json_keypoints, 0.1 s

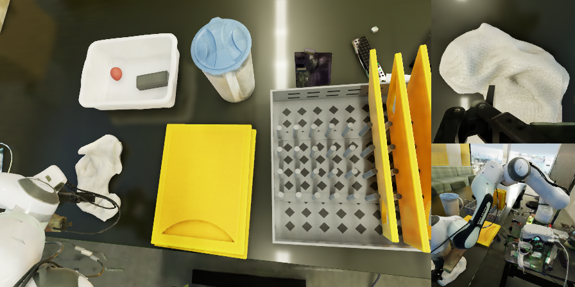R 477 480 60, -1 0 -100, -7 100 0, 88. Camera 453 -195 906, 25 24 -94, 6 -97 -24
{"arm": {"points": [478.9, 480.0, 179.7, 481.0, 425.9, 59.9, 473.7, 533.2, 59.6]}}

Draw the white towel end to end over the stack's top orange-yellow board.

{"arm": {"points": [483.0, 483.8, 141.7, 487.0, 432.6, 21.5, 479.3, 535.9, 21.8]}}
